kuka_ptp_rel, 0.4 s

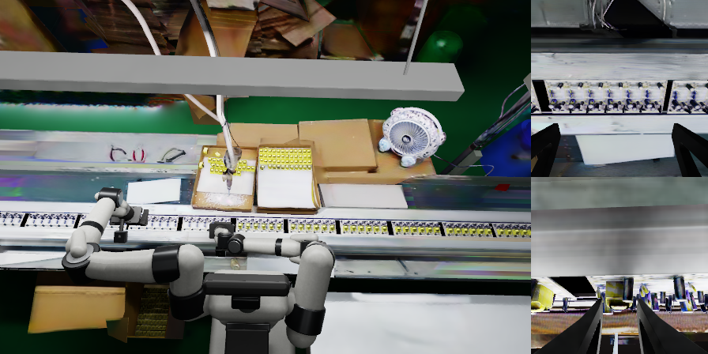R joints -24 9 -84 -93 -105 3 -78, 354 138 -12, 60 -1 -80, 3 100 1, 28. L joints -43 84 -54 -92 -103 -61 8, 308 479 119, 0 1 -100, -1 100 1, 89. Camera -111 -29 1288, 48 -1 -88, 2 -100 2

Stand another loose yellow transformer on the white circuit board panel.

R: PTP_REL {A1 -1.97, A2 1.20, A3 0.28, A4 -4.09, A5 1.64, A6 -0.81, A7 -2.41}
R: GRIP(28.3)
